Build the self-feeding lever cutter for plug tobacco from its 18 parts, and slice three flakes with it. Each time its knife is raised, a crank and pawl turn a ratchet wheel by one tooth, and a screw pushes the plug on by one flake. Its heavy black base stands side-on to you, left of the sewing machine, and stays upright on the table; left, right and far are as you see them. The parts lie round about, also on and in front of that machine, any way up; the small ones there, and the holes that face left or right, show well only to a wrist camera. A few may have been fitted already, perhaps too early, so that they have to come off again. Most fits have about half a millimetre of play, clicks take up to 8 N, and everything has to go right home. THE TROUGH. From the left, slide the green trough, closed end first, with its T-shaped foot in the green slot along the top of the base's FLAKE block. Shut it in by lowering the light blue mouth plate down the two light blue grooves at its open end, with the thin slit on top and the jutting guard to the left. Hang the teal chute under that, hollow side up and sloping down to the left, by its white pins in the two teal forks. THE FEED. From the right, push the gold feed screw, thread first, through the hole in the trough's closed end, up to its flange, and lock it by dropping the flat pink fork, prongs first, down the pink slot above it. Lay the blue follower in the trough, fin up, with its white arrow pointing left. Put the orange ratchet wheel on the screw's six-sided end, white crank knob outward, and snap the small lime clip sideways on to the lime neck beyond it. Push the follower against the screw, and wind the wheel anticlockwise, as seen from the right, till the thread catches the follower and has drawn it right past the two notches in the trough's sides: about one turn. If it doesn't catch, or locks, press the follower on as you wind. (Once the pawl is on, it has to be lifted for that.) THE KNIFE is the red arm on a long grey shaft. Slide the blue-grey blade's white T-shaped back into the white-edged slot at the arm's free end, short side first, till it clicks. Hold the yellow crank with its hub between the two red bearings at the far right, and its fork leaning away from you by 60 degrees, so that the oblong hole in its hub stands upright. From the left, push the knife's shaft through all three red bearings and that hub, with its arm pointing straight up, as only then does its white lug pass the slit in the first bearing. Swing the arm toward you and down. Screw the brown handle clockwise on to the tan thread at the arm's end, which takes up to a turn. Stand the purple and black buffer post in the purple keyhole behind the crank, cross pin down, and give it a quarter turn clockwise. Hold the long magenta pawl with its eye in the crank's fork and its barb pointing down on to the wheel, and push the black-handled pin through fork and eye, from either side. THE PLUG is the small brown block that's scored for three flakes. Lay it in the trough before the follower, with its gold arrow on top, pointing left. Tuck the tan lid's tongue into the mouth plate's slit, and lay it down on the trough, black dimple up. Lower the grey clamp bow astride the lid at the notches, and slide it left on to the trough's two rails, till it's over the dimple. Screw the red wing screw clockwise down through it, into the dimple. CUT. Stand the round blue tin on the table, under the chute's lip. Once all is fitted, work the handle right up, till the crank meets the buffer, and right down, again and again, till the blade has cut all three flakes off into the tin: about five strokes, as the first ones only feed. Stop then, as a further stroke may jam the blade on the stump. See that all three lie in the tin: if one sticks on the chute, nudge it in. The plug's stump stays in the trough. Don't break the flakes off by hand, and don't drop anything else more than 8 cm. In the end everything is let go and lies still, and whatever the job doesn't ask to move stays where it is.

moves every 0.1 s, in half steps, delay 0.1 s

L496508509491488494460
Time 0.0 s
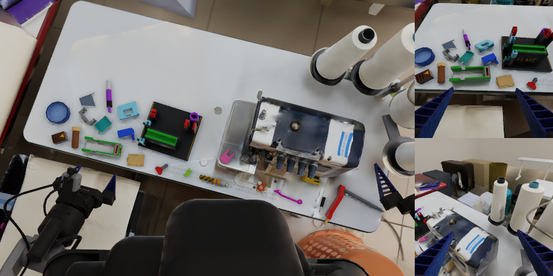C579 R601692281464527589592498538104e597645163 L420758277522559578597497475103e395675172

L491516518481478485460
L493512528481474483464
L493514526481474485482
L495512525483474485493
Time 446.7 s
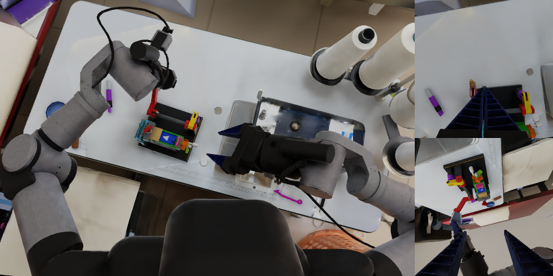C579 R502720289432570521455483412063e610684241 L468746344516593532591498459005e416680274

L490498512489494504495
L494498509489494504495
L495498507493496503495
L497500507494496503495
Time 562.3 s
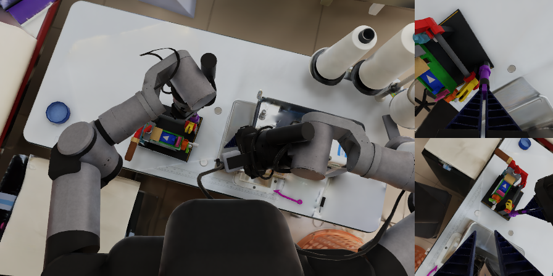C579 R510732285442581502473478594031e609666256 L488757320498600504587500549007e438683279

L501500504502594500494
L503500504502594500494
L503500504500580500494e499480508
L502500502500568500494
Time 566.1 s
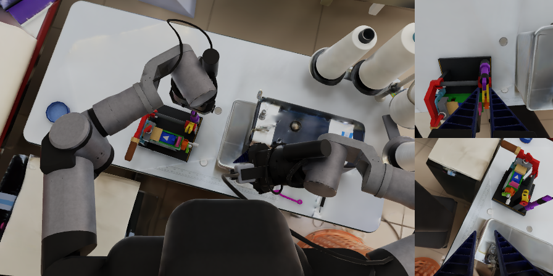C579 R519744272434575501489489599031e617663242 L489751320502600504593500463018e437675281

R550546407479526510500e526464434
R547534412481526508500e520460443
R540522421485522505500e514462455
R530512442489516504500e508468468
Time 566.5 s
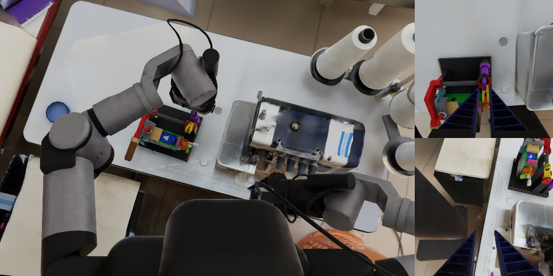C579 R528751256430571504507500600031e621656231 L489751320502600504593500463018e437675281

R517506462493510503500e505480481
R507502484e502492491
R501500496
hold
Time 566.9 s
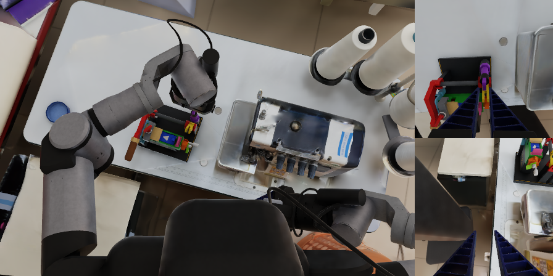C579 R530752251429571505511504599031e622653228 L489751320502600504593500463018e437675281

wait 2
R504504499500500498500e500500500
R512514498497502494500e500504502
R521526494494504491500e499508504
R531538492491504485500e499512506
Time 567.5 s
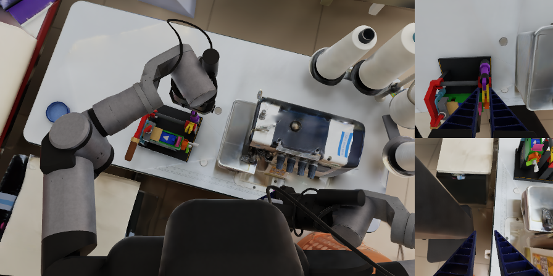C579 R532754251431572505512505599031e622653228 L489751320502600504593500463018e437675281

R541550492490504481500e498516509
R548556497490508479500e498516509
R559560499491510475500e498518511
R564558504495512472500e496516511
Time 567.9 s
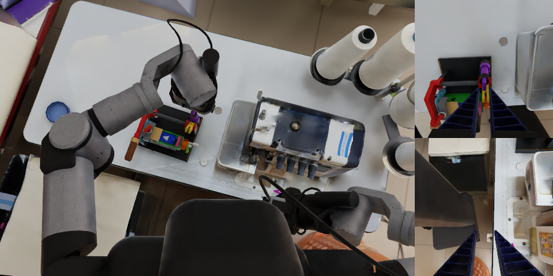C579 R543766250444583503520509598031e621657230 L489751320502600504593500463018e437675281

R567556510497514472500e496516511
R566552516497514474500e496518511
R563546521502514475500e496516511
R557538524504512479500e496514511
